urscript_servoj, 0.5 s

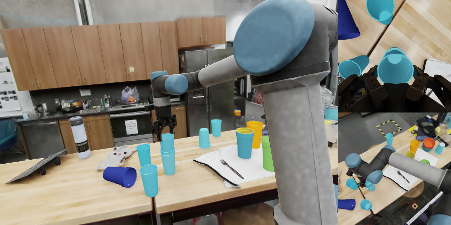R joints -163 -78 92 -103 -90 -13, 503 290 196, -1 -1 -100, 50 -87 0, 71. Camera -211 438 495, 94 -23 -24, -26 -96 -10
servoj([-2.8510, -1.3666, 1.5999, -1.7939, -1.5737, -0.2331])
rq_move(43)

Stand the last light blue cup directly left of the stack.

servoj([-2.8493, -1.3854, 1.5355, -1.7168, -1.5737, -0.2329])
rq_move(163)
